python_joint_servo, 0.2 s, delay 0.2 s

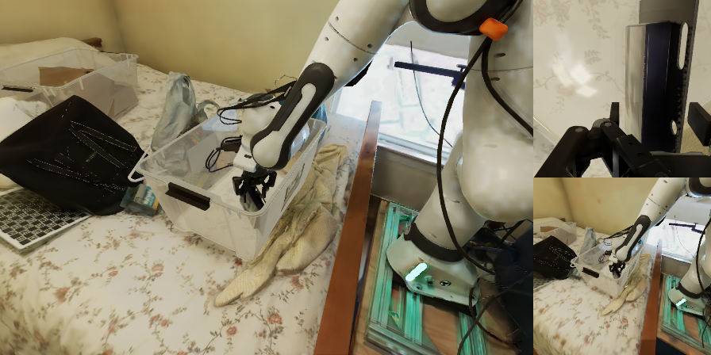R joints 3 23 -2 -136 4 157 -142, 507 4 90, 0 0 -100, -64 -77 0, 66. Camera 225 560 679, 31 -72 -62, -89 -45 7
arm.servo_j([0.060, 0.393, -0.041, -2.370, 0.069, 2.738, -2.472])
arm.gripper.move(0.066)

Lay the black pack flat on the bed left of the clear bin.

arm.servo_j([0.058, 0.424, -0.038, -2.344, 0.070, 2.741, -2.473])
arm.gripper.move(0.026)
